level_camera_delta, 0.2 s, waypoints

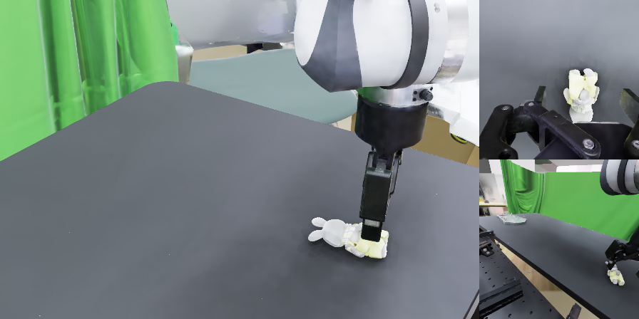R 164 467 657, -1 100 1, -31 1 -95, 84. Camera 516, 0 51 86, 100 0 0

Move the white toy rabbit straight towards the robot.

R501441495499500499500
